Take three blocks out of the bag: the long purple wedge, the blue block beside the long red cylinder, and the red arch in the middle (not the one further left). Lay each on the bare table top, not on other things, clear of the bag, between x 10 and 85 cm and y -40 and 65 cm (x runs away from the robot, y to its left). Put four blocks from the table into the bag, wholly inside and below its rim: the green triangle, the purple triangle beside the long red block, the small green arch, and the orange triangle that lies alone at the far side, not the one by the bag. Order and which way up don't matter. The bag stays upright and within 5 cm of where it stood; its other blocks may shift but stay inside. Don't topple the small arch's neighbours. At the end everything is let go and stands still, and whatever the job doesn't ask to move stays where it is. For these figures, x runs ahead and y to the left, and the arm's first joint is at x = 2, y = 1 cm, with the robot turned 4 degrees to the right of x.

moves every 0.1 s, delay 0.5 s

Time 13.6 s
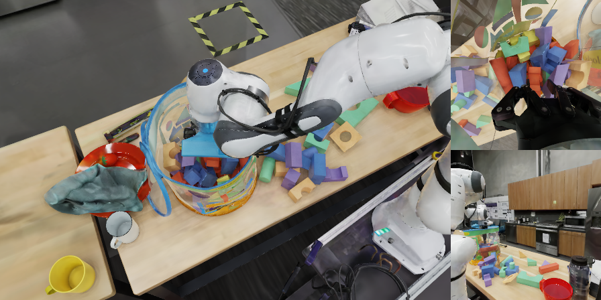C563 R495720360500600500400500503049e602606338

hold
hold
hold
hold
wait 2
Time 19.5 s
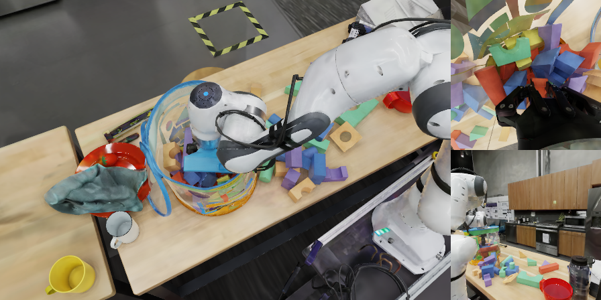C563 R495734357500600500400500503032e597610340

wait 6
R499491500
R499482500
R499460500
R500442499
R500421497
R499409495
R503403495497499499490
R507403495496498499490
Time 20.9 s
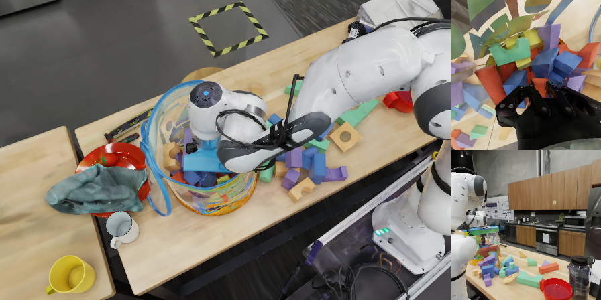C563 R494731357499600501400499503032e599608339

R517407497496498499490
R525410498495497499490
R537416501495498500490
R547420503495498500490
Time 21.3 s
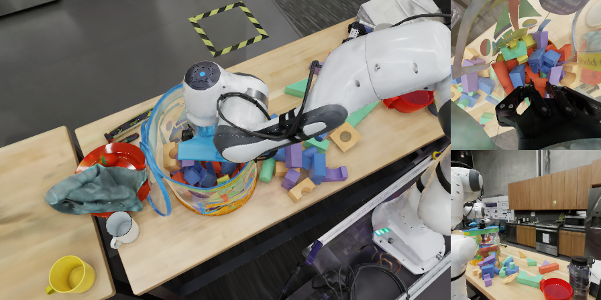C563 R494708357499600504400499505032e606604333

R559430505494499500490
R568437506494500500490
R577450506493501501490
R584462507493501501490
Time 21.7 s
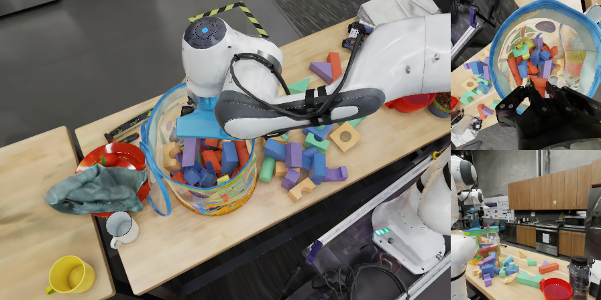C563 R499680358500600504400500506032e616600326

R591477506493501502490
R594488506493501502490
R595501505493502503490
R594510505493502503490
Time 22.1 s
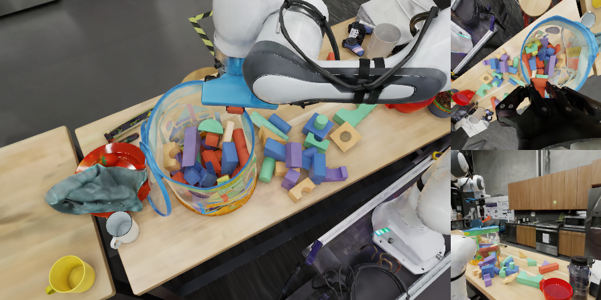C563 R516659362500600502400500509032e629597318

R592521504492502503490
R589528504492502504490
R585537504493503504490
R582542505493503504490
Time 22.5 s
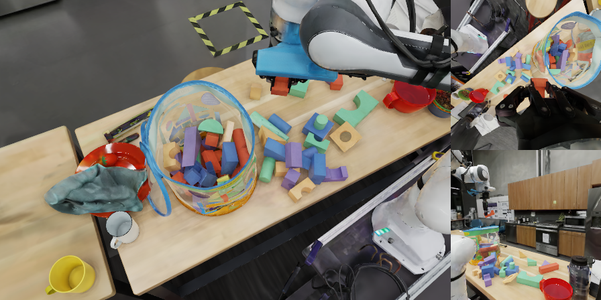C563 R542652368501600499401501513032e644598308

R579548506495503503490
R575553509496502503490
R569559511497502504490
R565563512497503504490
